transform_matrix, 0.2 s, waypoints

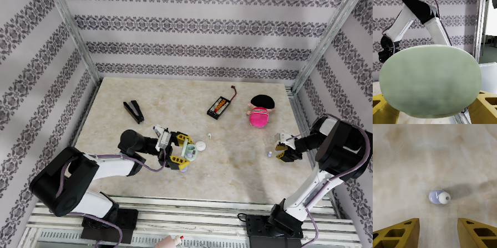R 300 -383 35, 7 56 -83, 99 -15 -2, 34. L 168 20 258, -20 -97 12, -98 20 -1, 58. Camera -122 17 837, 57 2 -82, 5 -100 1
right matrix: 0.137 0.988 0.071 0.300 0.817 -0.153 0.556 -0.383 0.561 -0.018 -0.828 0.035; gripper: 0.034
left matrix: 0.012 -0.980 -0.200 0.168 0.117 0.200 -0.973 0.020 0.993 -0.012 0.117 0.258; gripper: 0.058

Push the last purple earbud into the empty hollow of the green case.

right matrix: 0.135 0.988 0.077 0.303 0.817 -0.155 0.555 -0.373 0.561 -0.012 -0.828 0.026
left matrix: 0.010 -0.980 -0.200 0.168 0.118 0.200 -0.973 0.020 0.993 -0.014 0.118 0.258; gripper: 0.051
